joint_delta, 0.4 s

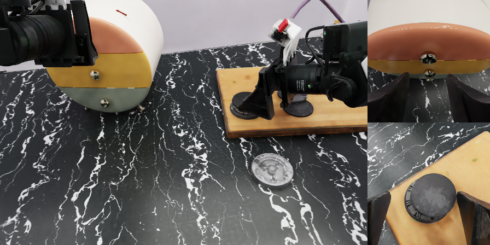R joints 2 104 40 39 -46 -15, 408 -173 73, 60 74 -30, 77 -64 -4, 88. L joints -20 84 57 7 -9 -3, 427 171 206, 93 -17 -34, -19 -98 -1, 51. Camera -49 4 433, 73 -3 -68, -10 -99 -6

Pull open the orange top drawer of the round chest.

R507517505552544527501 L504500525514509506499
